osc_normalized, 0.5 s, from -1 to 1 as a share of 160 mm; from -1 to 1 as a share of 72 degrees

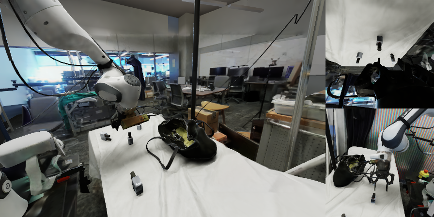R 444 184 129, -8 57 -82, -99 -14 1, 65. Camera 319 -472 435, 51 81 -30, 84 -54 -4

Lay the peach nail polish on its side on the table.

[0.129, -0.203, -0.094, -0.001, -0.001, -0.042, -0.51]
